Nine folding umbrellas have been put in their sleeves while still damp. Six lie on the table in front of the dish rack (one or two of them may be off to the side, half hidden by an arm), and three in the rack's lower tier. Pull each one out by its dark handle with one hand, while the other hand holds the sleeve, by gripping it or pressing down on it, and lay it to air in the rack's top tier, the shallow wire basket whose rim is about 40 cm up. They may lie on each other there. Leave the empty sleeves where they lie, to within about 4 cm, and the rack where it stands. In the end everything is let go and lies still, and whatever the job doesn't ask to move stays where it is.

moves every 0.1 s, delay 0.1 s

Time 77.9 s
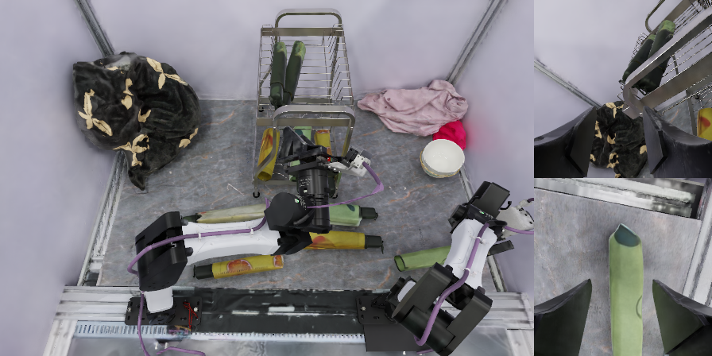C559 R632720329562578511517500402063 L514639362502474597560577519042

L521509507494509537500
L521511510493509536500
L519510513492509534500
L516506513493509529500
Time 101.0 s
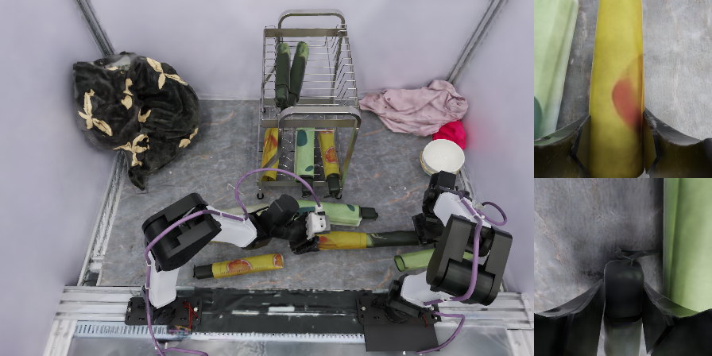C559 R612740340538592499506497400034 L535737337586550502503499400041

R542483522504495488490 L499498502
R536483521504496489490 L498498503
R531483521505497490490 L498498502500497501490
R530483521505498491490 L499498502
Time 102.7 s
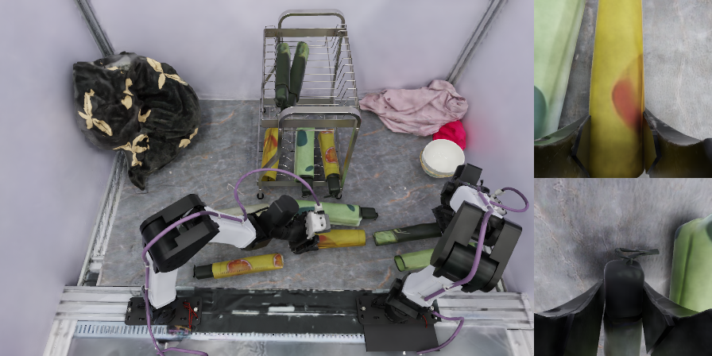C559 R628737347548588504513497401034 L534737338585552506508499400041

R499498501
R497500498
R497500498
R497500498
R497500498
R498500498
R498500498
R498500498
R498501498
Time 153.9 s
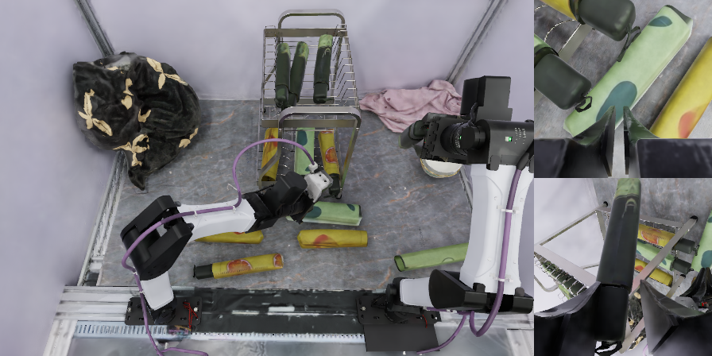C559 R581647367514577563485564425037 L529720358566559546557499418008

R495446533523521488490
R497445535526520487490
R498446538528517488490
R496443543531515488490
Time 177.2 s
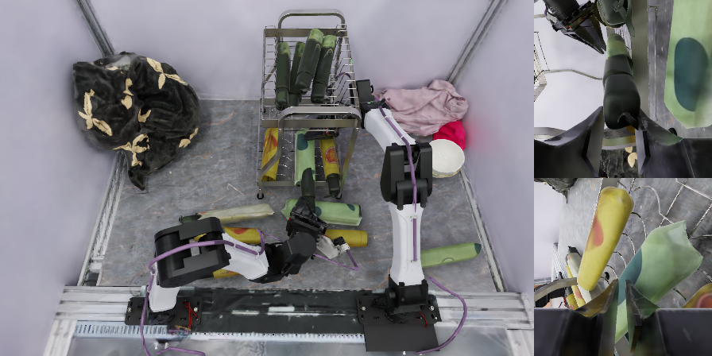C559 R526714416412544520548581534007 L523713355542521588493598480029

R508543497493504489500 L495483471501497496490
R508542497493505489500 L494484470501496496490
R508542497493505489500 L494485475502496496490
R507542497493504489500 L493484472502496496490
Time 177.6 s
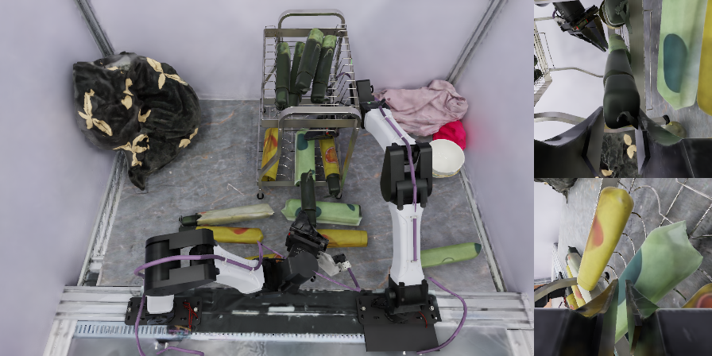C559 R526714416412544520548581534007 L523710343544521587493598480029

R508543497493504489500 L492484471502495497490
R508543497493505489500 L492486476501495497490
R507542497493504489500 L492486477501495498490
R507543497493505489500 L492486482501494497490
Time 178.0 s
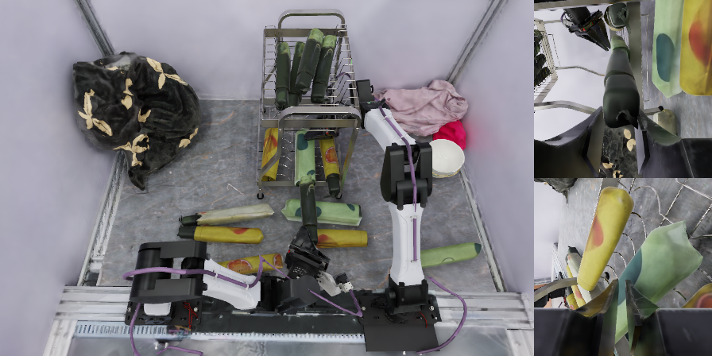C559 R526714416412544520548581534007 L523708332546520587493598481029

R508543497493505489500 L493487484501494497490
R508542497493505489500 L494487486502494497490
R508542497493504489500 L495487494502493498490
R508543497493504489500 L495485498502492497490
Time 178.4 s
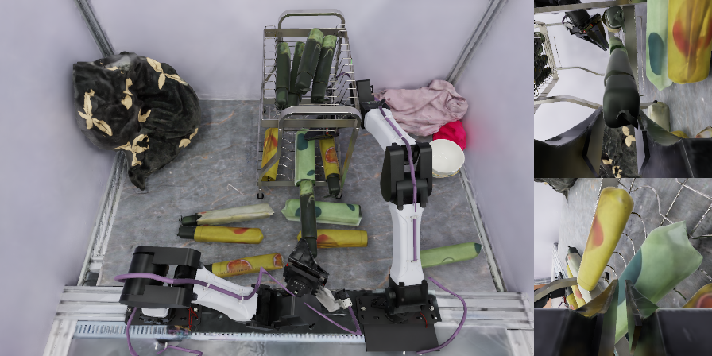C559 R526714416412544520548581534007 L522708323548521585492598480029

R508542497493504489500 L496482501503491496490
R508542497493505489500 L496478501503491495490
R508542497493505489500 L497475502504490494490
R508543497493504489500 L496473503504489494490
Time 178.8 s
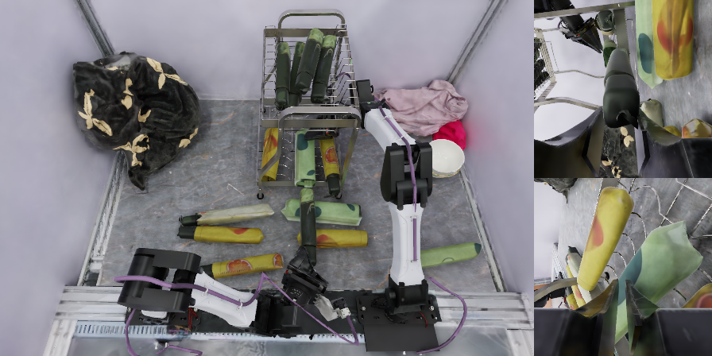C559 R526714416412544520548581534007 L521710320549524584489597478029

R508542497493504489500 L496472503505489494490
R508542497493505489500 L495473505505489494490
R508542497493504489500 L494473508506488494490
R508543497493504489500 L494473511506488494490
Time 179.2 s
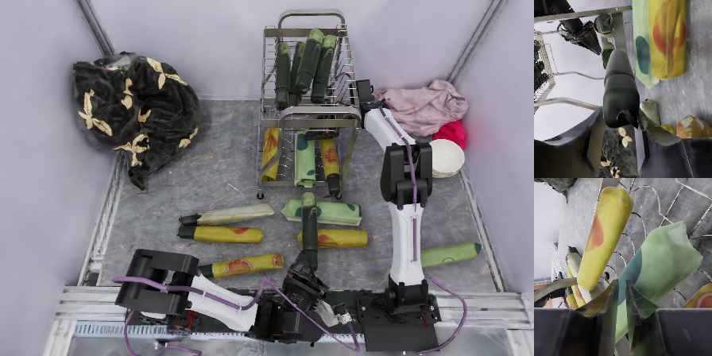C559 R526714416412544520548581534007 L522710317550525583489597477029

R508542497493504489500 L495473512506488494490
R508542497493505489500 L495473513506488494490
R508542497493505489500 L495472513506488494490
R508542497493504489500 L496472513506488494490
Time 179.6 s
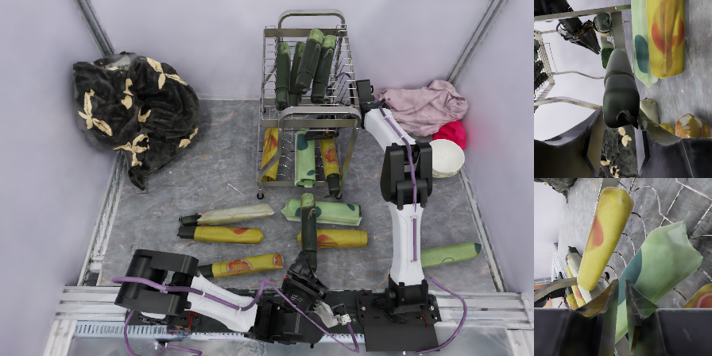C559 R526714416412544520548581534007 L521710316549525583489597477029

R508543497493504489500 L496474510506489494490
R508543497493504489500 L493482510506491496490
R508542497493505489500 L491490509505493499490
R508542497493505489500 L492496507504495501490
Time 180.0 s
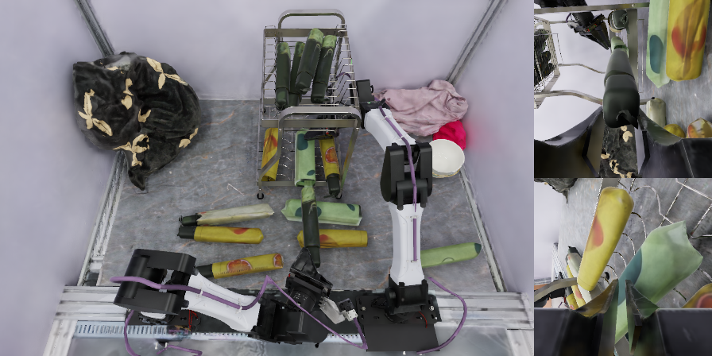C559 R526714416412544520548581534007 L522704318546520587497598479029

R508542497493504489500 L495499504502497501490
R508543497493504489500 L497502501
R507542497493504489500 L499503499
R508542497493505489500 L500504499
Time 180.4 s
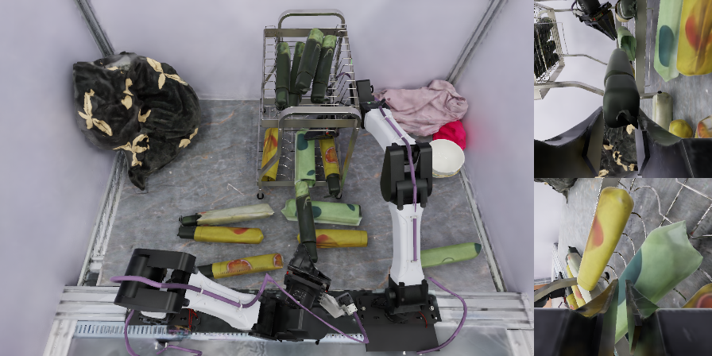C559 R526714416412544520548581534007 L521702319542517589498598482029

R508542497493505489500 L500504499
R508543497493505489500 L500504499
R508543497493504489500 L500504499
R508542497493504489500 L500504499
R508542497493505489500 L500503499
R508542497493504489500 L500503499
R508542497493504489500 L500503499
R507542497493504489500 L500503499
R508543497493505489500 L500503499
R508542497493505489500 L501502499
R508542497493504489500 L501502499
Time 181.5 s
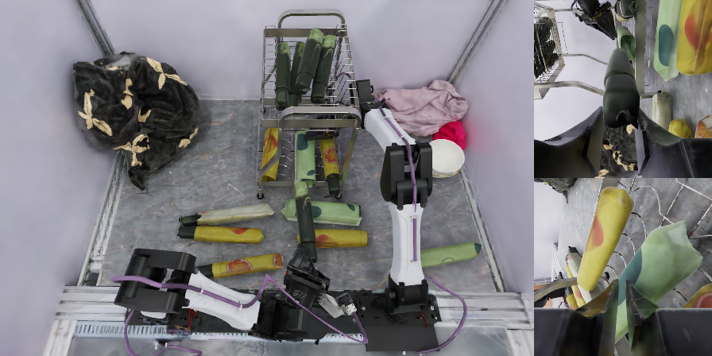C559 R526714416412544520548581534007 L520703319542517589497598482029

R508543497493504489500 L501502499
R506529499496504492500 L499495496502502500490
R503515500498503494500 L496488492505503499490
R501502502501502497500 L492473487510505496490
R499489503503501499500 L490458482513507493490
R502487502503501499500 L491444482516507490490
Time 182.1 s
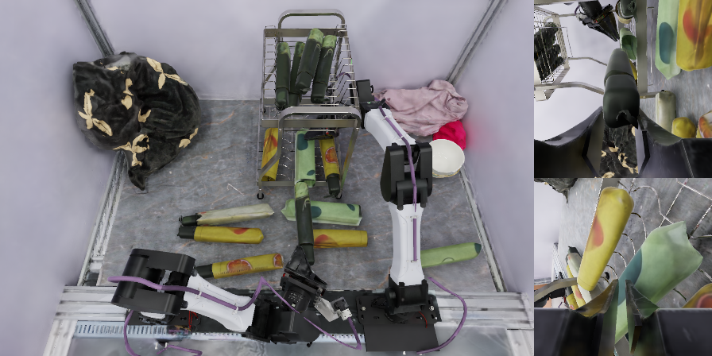C559 R526714416412544520548581535007 L519702317546514588494599487029

R505485501503501499500 L491436485516506488490
R508483501503502499500 L492436489516506487490
R511480500503502498500 L494436492514508489490
R512476499503501498500 L496436494513510490490
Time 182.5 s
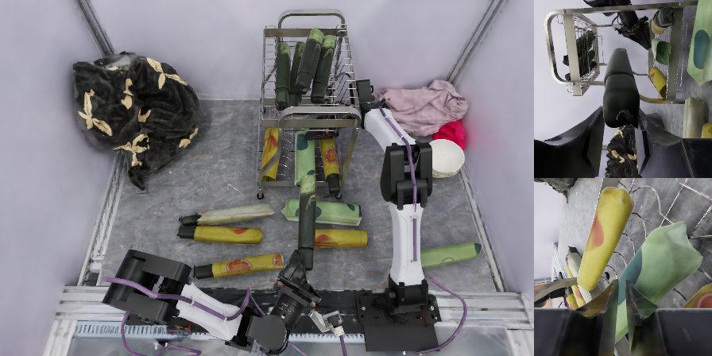C559 R526714416412544520548581535007 L516689312553498585500600502029

R515472497503501498500 L500435494512512492490
R514471498503501499500 L505447493511513493490
R512471499504501499500 L511450492511515496490
R509469499505501500500 L517451492512517498490
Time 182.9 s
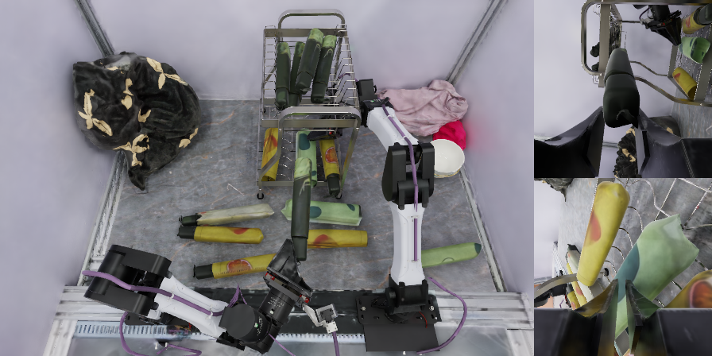C559 R529714415413546519550581532007 L512673312554489584509599508029

R506468500506500500500 L520446491513518499490
R505467501507500501500 L521451492512517499490
R514464498508500501500 L523448493511516499490
R524461495508500501500 L526446493511516500490
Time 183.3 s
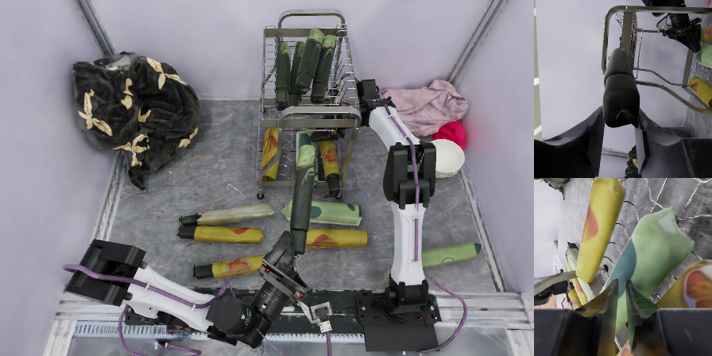C559 R530714415414547518550581530007 L511663313559484579511599512029

R532459492508500501500 L526440494512517500490
R528457492508500502500 L523446494511516498490
R527454490509499503500 L522446498510515498490
R525453487509497503500 L523447502509515499490
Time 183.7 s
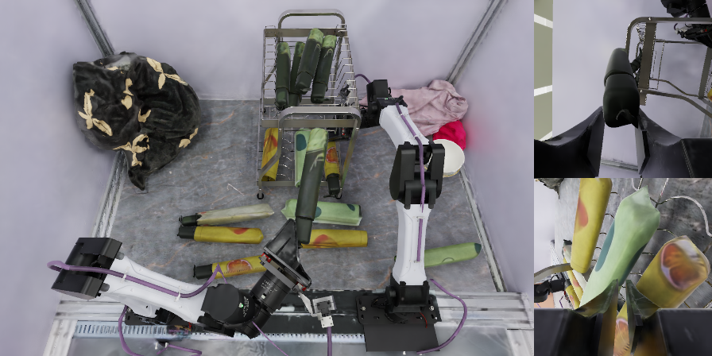C559 R540714414415549521553580529007 L513651314563480575511598516029

R527454484508497504500 L523443506509514500490
R520455486508497504500 L520449503508514498490
R523453488509498504500 L518452508506514497490
R524450488510497504500 L520457514504513497490
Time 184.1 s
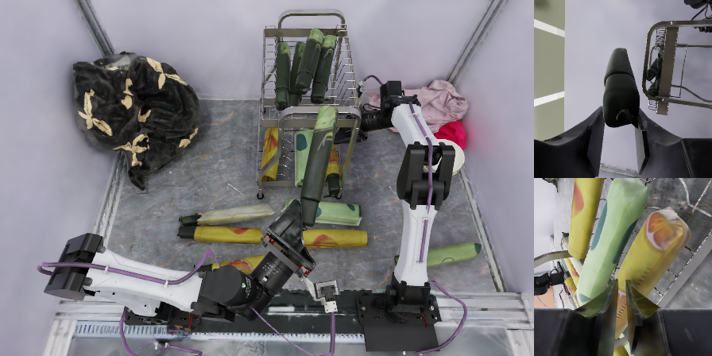C559 R548713411415549520553580528007 L514640319566479572508597521029

R527447487510497504500 L521455522503512498490
R521448489510497504500 L518459516502512496490
R518454489509498505500 L517462518500512496490
R513459488507497505500 L518467521499512496490
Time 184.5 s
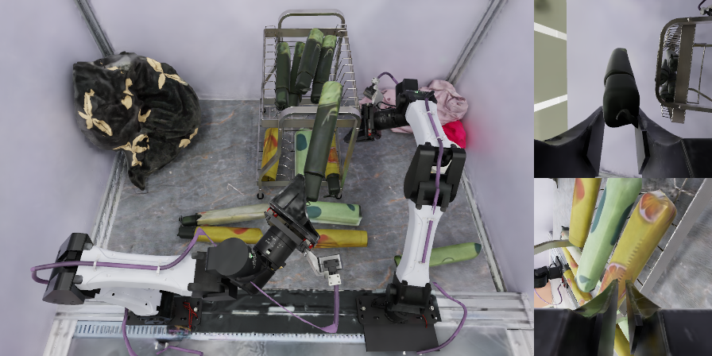C559 R557708409416549521553579530007 L516633328566480572506598521029

R513460488507498505500 L518465529498511497490
R509460491508498505500 L516467524499510495490
R504466494507498505500 L519472524498510496490
R501468496507499505500 L523478526497510497490
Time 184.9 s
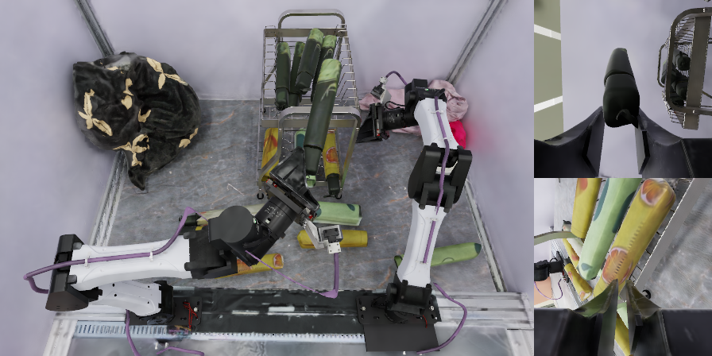C559 R561706406415549520553579531007 L516627339566483573505598518029

R498468498507499505500 L524478533496509498490
R496470499507499505500 L520478527497509496490
R497470499507499505500 L517477527497508496490
R497470499507499505500 L517475528497508495490
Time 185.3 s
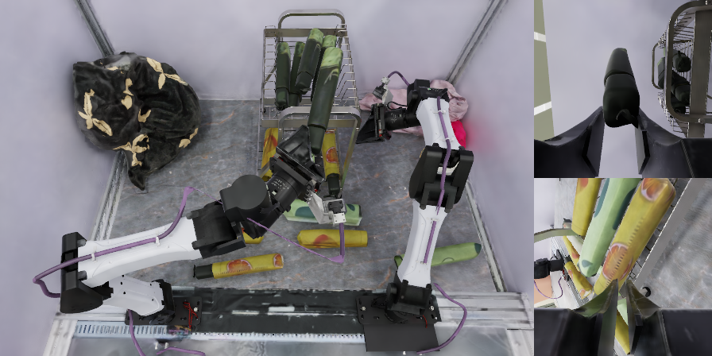C559 R562705406415549519552579531007 L518627351566491574499599512029

R497472500506500504500 L518472536496507495490
R498476500506500502500 L515473529498506493490
R499481499504500501500 L515476530497506494490
R500488500 L515478531497506494490
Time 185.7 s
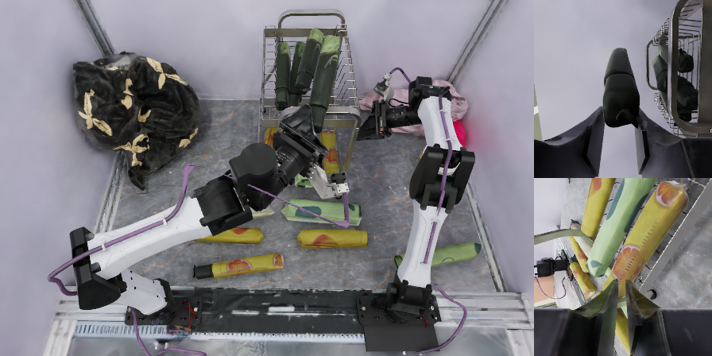C559 R561700406413545521549580535007 L519626362565498576496600506029

R501497500 L517475538497506494490
R501504500 L513475531498505493490
R501507499 L512478532498504493490
R501507500 L514479532498505494490
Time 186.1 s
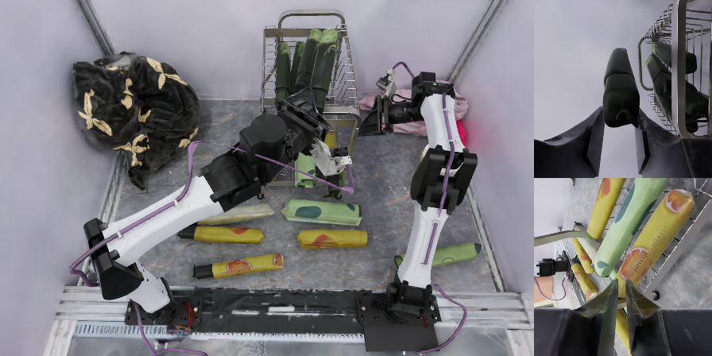C559 R561696406413543522549579537007 L521627374563505577493600499029

R500507500 L515476538498504493490
R500507500 L513477533500504493490
R501507500 L511480529500503493490
R501506500 L511481523500504493490
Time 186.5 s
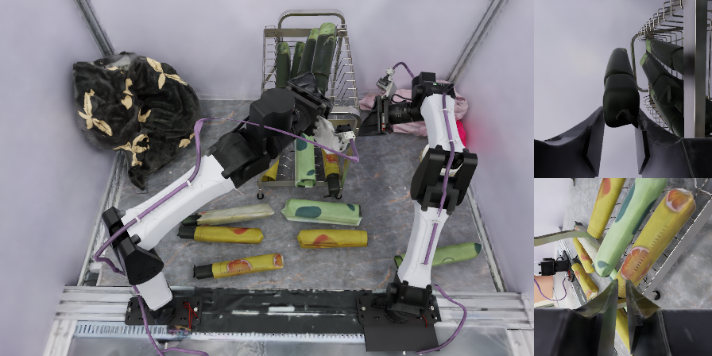C559 R561696406413543522549579537007 L522628386561512578491599493029

R500506500 L512477521501505492490
R500506500 L510476520503504491490
R500506500 L508476516503504491490
R500506500 L508475513504504491490
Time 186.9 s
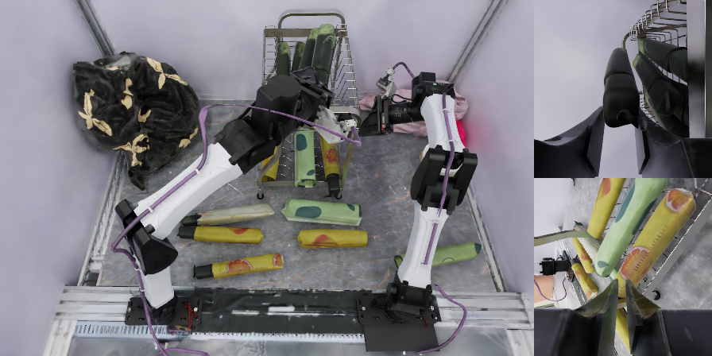C559 R561696406413543522549579537007 L523630392560517578488599488029

R501506500 L509473511504504491490
R500506500 L508472510505504490490
R500506500 L508472510505504490490
R500506500 L507473511505504490490
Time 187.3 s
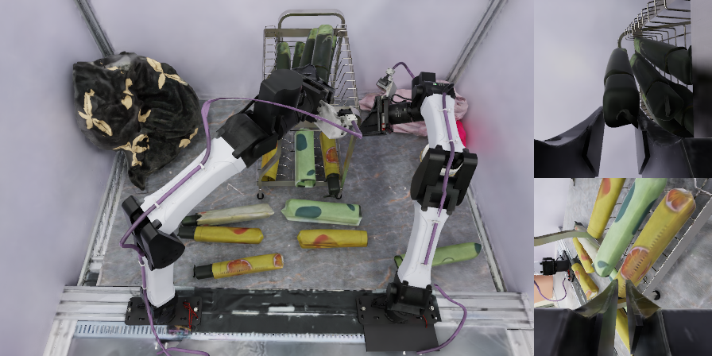C559 R561696406413544522549579537007 L524631395560519578487598486029

R500504501 L508473512505503490490
R500503501 L507472509506503490490
R500502501 L507472506506504490490
L507471503507504490490
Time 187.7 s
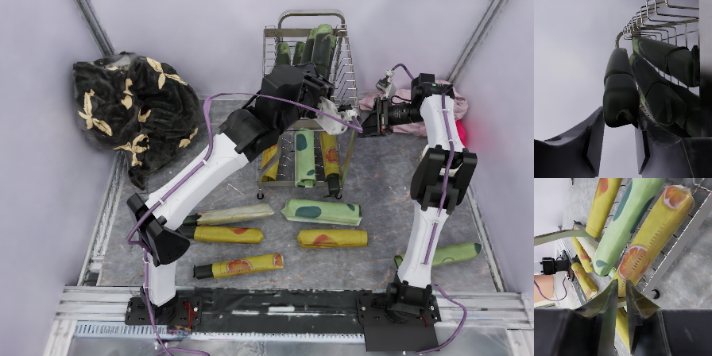C559 R561698406413544521549579536007 L524632398559521578487598484029

L506470503507504489490
L506469503507504489490
L506469503507504489490
L506469503507503490490
